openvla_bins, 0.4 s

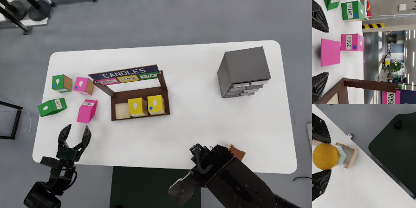R 166 197 662, 15 23 96, -66 -70 27, 53. L -352 92 861, 15 -90 42, 98 8 -18, 78. Camera 861, -15 -24 -96

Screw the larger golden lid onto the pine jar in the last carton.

132 135 154 127 129 128 29 128 128 128 128 128 128 210
